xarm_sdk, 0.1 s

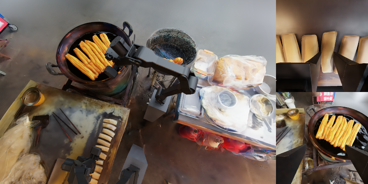R 353 -249 334, 77 -1 -63, -1 -100 0, 86. L 252 305 12, -2 0 -100, 12 -99 0, 25. Camera 63 31 875, 14 -31 -94, -92 -40 0
right.set_servo_cartesian([352.9, -248.7, 333.5, 179.9, -50.6, -0.5])
right.set_gripper_position(850)
left.set_servo_cartesian([251.7, 304.6, 12.2, -179.9, 0.9, 6.9])
left.set_gripper_position(246)

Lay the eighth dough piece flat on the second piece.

right.set_servo_cartesian([353.1, -248.7, 333.8, 180.0, -50.7, -0.5])
left.set_servo_cartesian([250.7, 303.9, 19.0, -180.3, 1.0, 6.8])
left.set_gripper_position(240)
